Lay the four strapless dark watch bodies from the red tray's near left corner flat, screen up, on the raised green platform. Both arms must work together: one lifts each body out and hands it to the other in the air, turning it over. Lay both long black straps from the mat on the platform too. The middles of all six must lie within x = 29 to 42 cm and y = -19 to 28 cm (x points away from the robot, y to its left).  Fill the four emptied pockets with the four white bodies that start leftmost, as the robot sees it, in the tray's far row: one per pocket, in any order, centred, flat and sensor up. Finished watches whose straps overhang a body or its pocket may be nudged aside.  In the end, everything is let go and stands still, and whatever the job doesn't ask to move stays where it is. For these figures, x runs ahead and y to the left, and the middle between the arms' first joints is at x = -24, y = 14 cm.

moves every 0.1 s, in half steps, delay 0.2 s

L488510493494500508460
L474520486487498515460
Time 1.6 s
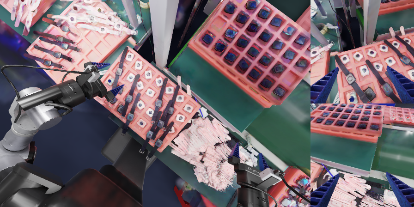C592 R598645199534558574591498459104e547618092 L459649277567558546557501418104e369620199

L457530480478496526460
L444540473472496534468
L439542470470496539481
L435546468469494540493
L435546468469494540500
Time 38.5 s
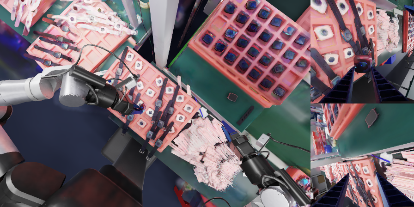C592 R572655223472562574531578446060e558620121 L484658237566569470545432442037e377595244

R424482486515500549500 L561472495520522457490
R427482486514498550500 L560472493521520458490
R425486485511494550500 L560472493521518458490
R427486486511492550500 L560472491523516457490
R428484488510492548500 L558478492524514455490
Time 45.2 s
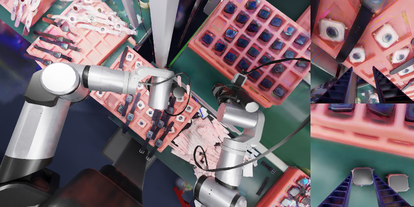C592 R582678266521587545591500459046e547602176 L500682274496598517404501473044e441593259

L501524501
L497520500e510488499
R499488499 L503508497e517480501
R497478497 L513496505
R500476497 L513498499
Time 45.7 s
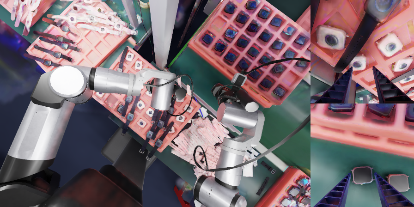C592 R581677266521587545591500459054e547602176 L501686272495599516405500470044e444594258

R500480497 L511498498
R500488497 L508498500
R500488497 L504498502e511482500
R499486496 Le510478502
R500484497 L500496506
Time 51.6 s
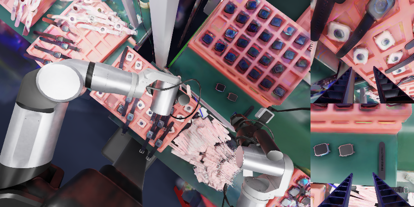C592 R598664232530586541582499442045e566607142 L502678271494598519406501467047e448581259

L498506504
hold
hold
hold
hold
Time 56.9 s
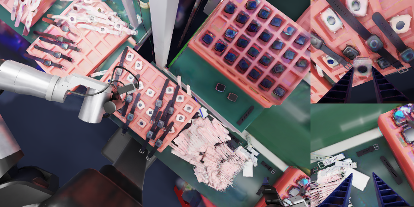C592 R644674143550582528549500413045e559598088 L450677253500600506544506410039e398573260

R544534415501514499500 L454510480494454497490
R537544440500510500500 L465514483496466498490
R530552461500508500500 L474518486499478499490
R516554485 L485530490499490499490
R511548495 L489542494
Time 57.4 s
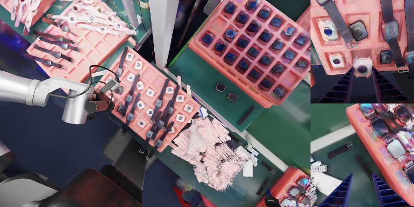C592 R654684124554581524541500409045e559602090 L438680248502600504575501433039e388570256

R507524502 L494526497
R503506500 L496508498
hold
hold
hold
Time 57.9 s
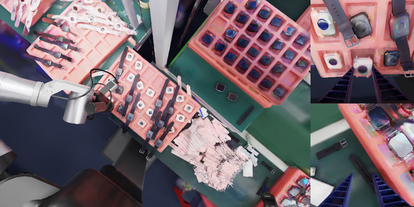C592 R656692123554581523540500408045e560607097 L436686247502600503576501435039e387573256

hold
R500506500 L503506500500498500490
R501510499 L504512502
R499512499501498501500 L503514500500498500490
R500508500 L501510501
R501508499 L500508500
R501510499 L500508500
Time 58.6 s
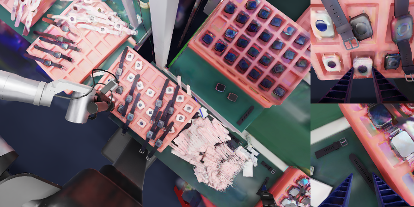C592 R656693123553581524541501409045e561608098 L437688247502600503577501436039e388574256

R501510499 L500508497
R501508499 L501506499
R503504500 L500504500
R500506500 L500506500
R501508501 L500506500
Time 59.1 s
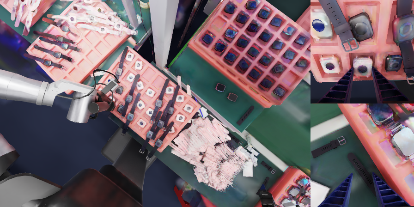C592 R657696123553581524541501409045e561609101 L437689247502600503577501436039e389575257

R500510500 L501506499
R500508500 L500506500
R500506500 L499506499
R501506501 L500504500500498500514
R501508501 L501502499499498501505
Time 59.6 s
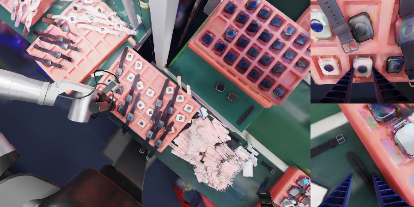C592 R656698123553581524541501409045e561610103 L437691247502600503577501436039e389576257

R500508500
R500504500
hold
hold
hold
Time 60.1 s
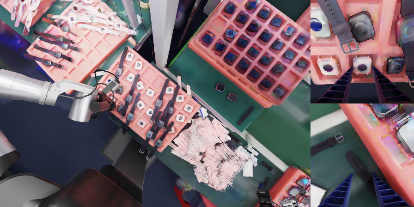C592 R656700123553581524541501409045e562610105 L437691247501600503578501437044e389577257

R501502501
R500504500
hold
hold
hold
hold
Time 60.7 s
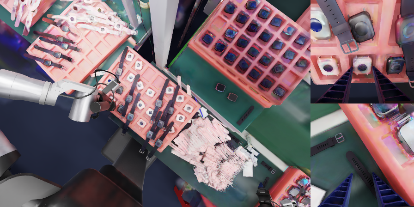C592 R657700123553581525541501409045e562610105 L437691247501600503578501437044e389577257

R500502500
R500504500
R500504500
R497504500
R497504500
R497504500
R497504500
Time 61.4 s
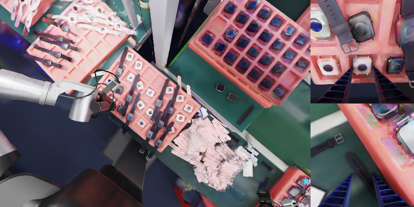C592 R657700123554581525540501409045e562610106 L437691247501600503578501437044e389577257

R497504500
R497504500
R497504500
R497504500
R496504498
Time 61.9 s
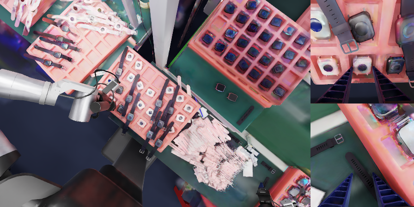C592 R657700123554581525541501409044e562610106 L437691247501600503578501437044e389577257

R497504500
R497504500
R496504501
R496504501
R496502498
R497500500
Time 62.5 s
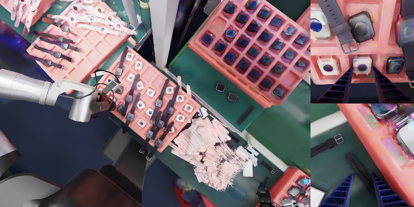C592 R657700123554581525540501408044e562610106 L437691247501600503578501437044e389577257

R497500500500498500464
R497502500500498500464
R497502500500500500478
R497500503500502500486
R497500503500500500486
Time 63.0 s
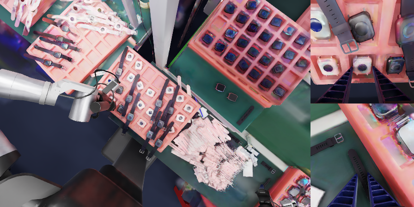C592 R657700122554581525541501409022e562610106 L437691247501600503578501437044e389577257

R499502501500498500487
hold
hold
hold
hold
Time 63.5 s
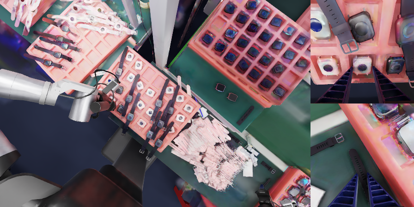C592 R657700123554581525542500409021e562610105 L437691247501600503578501437044e389577257

R497480500 L500486500
R493460498 L500472500
R490426504 L501458501501500499513
R485404514 L501450501500502497513
R473408556 L507460507500512500500
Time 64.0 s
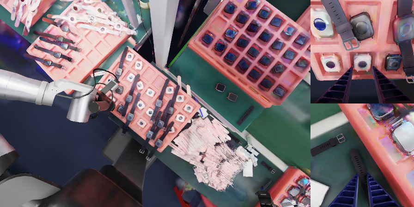C592 R655695122553581524540502408020e560608099 L437687247501600502578501437046e389574256

R462422591500494497490 L511472512501520501494
R454436617501492499490 L514484512500526500493
R455444622500494497490 L511490514500530500500
R453448629500492497490 L511496517501532501500
R453448629501492499490 L512496516501532501500
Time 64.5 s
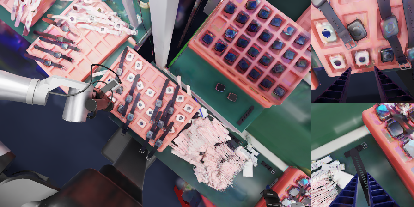C592 R646676140553581524541501409020e559599088 L439680249501600502566501425050e388569256

R453452629503494497490 L514496515500532500500
R452458630503496497490 L512498516500532500500
R449464630 L512498516500530500500
R451466631503494497490 L512498516500530500500
R448476631503494497490 L511498517501532501500
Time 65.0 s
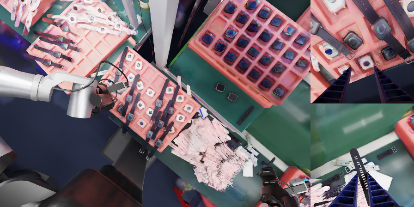C592 R633666171552582525544500410020e564601100 L442679253501600502539501408050e390570257

R446480630 L511498517500532503500e506514503
R445488628501496499490 L512498516499532501500e506514503
R448494626503496497490 L511498514500530500500
R448498623503496497490e482524607 L509498513500530500500
R448500623 L512498513500532500500
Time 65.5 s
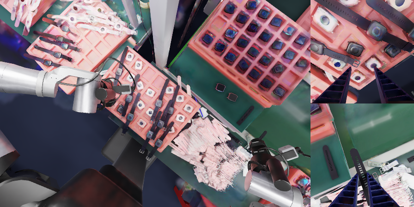C592 R619663204551581528547500412020e567608124 L445678257500600501509501400050e392572258

R453504613 L509500513499532501500
R459508602503498500490 L507502510499532501500
R474530568 L505504511501530501500
R487548542 L505504509501530501500
R497554517 L507516510500518500500
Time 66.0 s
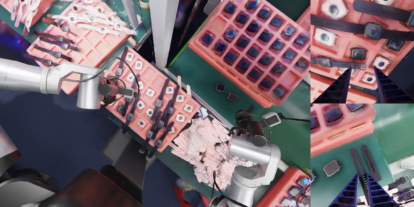C592 R605667233550582530551501414020e560611149 L448678260500600500478500403050e395573259

R501544507 L508528514
R506522500 L503520509
R506504500 L499506501
R507494504
R506494503
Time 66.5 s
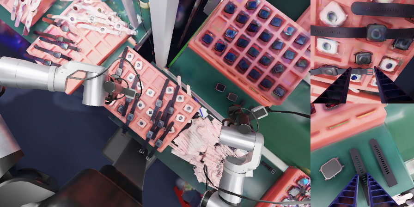C592 R603677236550582529550500414020e556614154 L450681263500600501467501406050e397575260

R504494504
R504494504
R504496502
R503496500
hold
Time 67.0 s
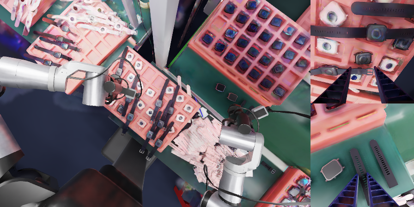C592 R604677236550581530550501413020e556614154 L450681263500600501467501406050e397575260

hold
hold
hold
R500500500500500500514 L499512499
R500500500500500500512 L499522499
R500500500500500500508 L499526499
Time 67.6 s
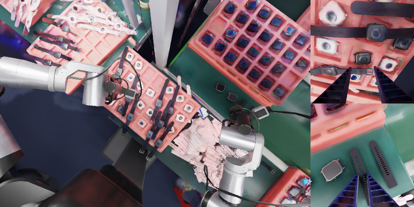C592 R604677236550581530550501413021e556614154 L450682262500600501467501406050e397576260

L500526500
R499490499 L500520500
R496482498 L500512500
R497480500 L501510501
R497480500 L501510501
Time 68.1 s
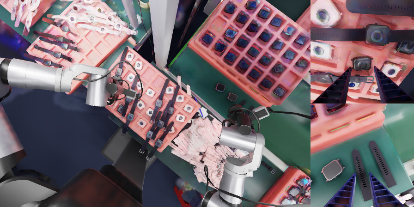C592 R604675236551581530550501413030e557614153 L450688262500600500467500406050e398579261

R497482500 L500508503
R496484501 L500506503
R496486501 L500504503
R499486501
R497486500 L501502501
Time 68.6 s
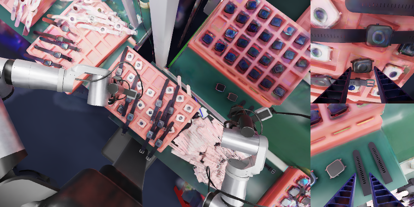C592 R603671236550581530550501413030e558613153 L450690262500600500467500406050e399580261

R497488500 L501504501
R497488500 L500504503
R497488500
R499490501 L501502501
R499490501 L501504501
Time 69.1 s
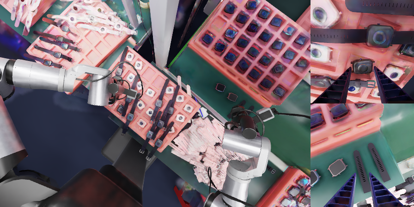C592 R603668235550581530550501413030e558612152 L450690262500600501467501406050e399581261

R497488500
R497488500
R497490500 L500502500
R497490500 L501504501
R499488501 L501504501
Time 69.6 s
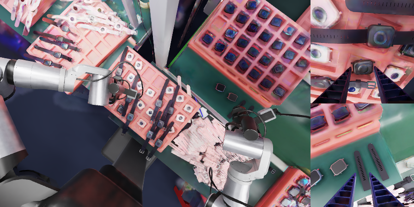C592 R602666235550581530550501413030e559612152 L450691262500600501467501406050e399581261

R499492501
R499496501 L500500500499498501483
L500500500499498501483
L499500501500500500488
L499500501500500500488
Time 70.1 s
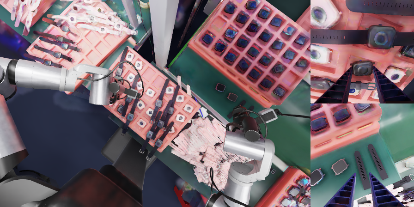C592 R602665235550581530550501413030e559611152 L450691262500600500468500405045e400581261

L500500500500500500488
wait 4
R486496497508500506522 L501484499
R473494495518498513522 L504466499
R459492486526498522511 L520448501
R447488484533498529500 L530442497
R443484483534496534500 L538436491499498490490
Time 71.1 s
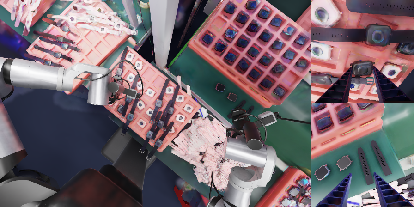C592 R597663234544581538550513414051e560614146 L450687262499600499468499405045e399579261

R441484481534496536500 L540432487495494483490
R443484480534498536500 L559440478487488468490
R443486480530498538500 L580450469480486456490
R444484478528496539500 L580456466476484454490
R444484478528496539500 L580456466476484457490
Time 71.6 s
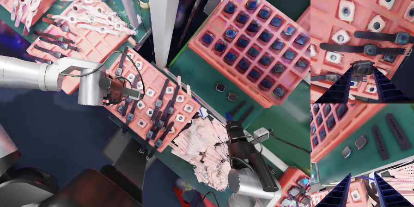C592 R581659230515575564541554427051e557621126 L463672257517598492474497403045e395572259

R444486478526494542500 L579456467476486457490
R443486480524494543500 L579456464473486457490e478520491
R447488478521494543500 L579458467472484458490e483532494
R444490478520492544500 L580458466469486458490
R445490480517490547500 L579458467469488461490
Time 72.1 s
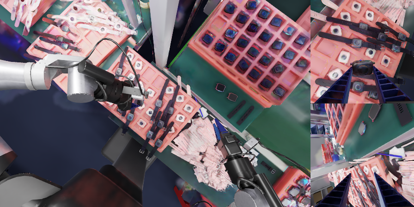C592 R563654226483556581518582446051e550627114 L485659246557578474483481403045e388573256

R444490478514488547500 L579458470469488461490
R444490478513488546500 L579458467467490459490
R443490480513486546500 L577462469466490461490
R444490481513484546500 L576478470475492471490e522618471
R447490484510482546500 L576492470484496482490e538602476
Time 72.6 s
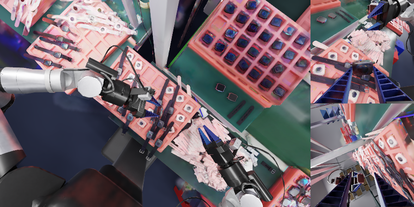C592 R547649220454529584485591460051e542632113 L507647235583540462480459411045e389590255

R451492491507482540500 L564496475492498491490
R453496500507482534500 L550504483
R445498524504490519500 L527504491
R439500546 L509502497e504514493
R448498544 Le499514490
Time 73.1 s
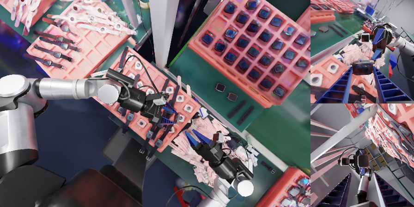C592 R533646219435502576460584464051e538635121 L523646228588527461477452415045e397608251

R462502536 L500498503
R471502533 L500498503
R472500532
R484500518500500500472
R496500504500500500472
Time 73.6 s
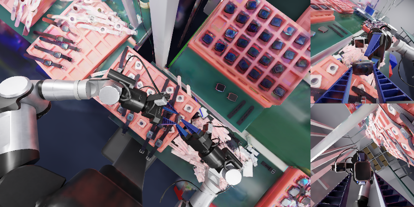C592 R522646229435501576459584463051e533638125 L523647228588527461477452415045e397609251

R500502500500500500484
R500500500500500500488
R500500500500500500487
R500502500500500500488
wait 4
L500500500500500500514
L500500500500500500514
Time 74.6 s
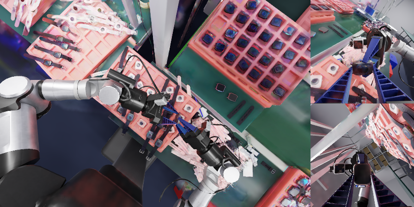C592 R521646230435501576459584464036e533638127 L524646229588527461477452415045e397609251

L500500500500500500510
hold
hold
hold
hold
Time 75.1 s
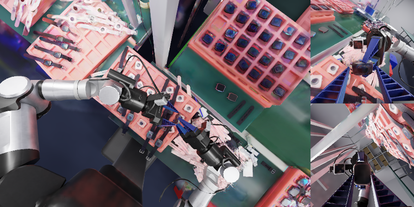C592 R521646230435501576459584463036e533638126 L524646229588527461477452415058e397609250

L483494508
L466490516
R516500488 L448492529497498506485
R531500474 L438496536495496513485e454474489
R544504480499506484490 L446508542494494525492e469454507
R551510490500510467490e527486467 L456516541488490536500
R556510505501512455490e532482473 L460520543489488538500
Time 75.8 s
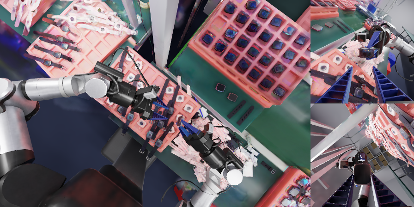C592 R525647227435503576461585463036e535637125 L512646235587532462483448416044e389604250

R553516513499510449490 L461524540490488539500
R553514516499506449490 L460524543490486539500
R555512517499504449490 L462522544492484538500
R556512519496504449490 L460524545492482538500
R555512517495502447490 L460524545492482538500
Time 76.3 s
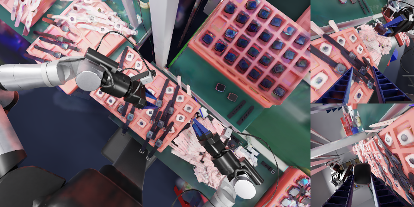C592 R541651229450530581497593464036e543633120 L501652246575558467515437423044e389587255

R553512519493498449490 L460524545495480538500
R553512519492496450490 L460522545496478537500
R553512519489494450490 L462520544497476535500
R552512517487494451490 L460522545497474535500
R553512519486492453490 L463520546499474534500e520502509
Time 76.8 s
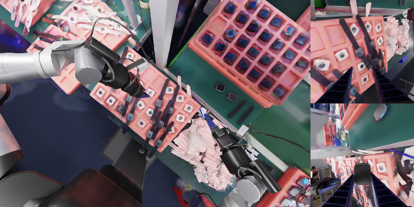C592 R556656233471556578541581458036e552626122 L489659257555579475551444435044e393580258

R552514517483490453490 L465522544500474535500e525508509
R555514517480488453490 L472518543500474533500
R553516516479486454490 L474520546503472533500
R556516516477486455490 L477526557505470531500
R555518514474486458490 L478528567506472530500
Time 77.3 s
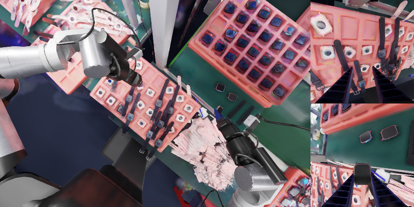C592 R572661237495575566575546453036e560618132 L479665269531594485581466453044e400580261

R546520514474486461490 L486534582507470531500
R538524514473484462490 L497536590509468530500
R529540511480490475490 L502542578509474524500
R525552509489496488490 L502548564508478520500
R516558502496498496490 L500550535505488511500
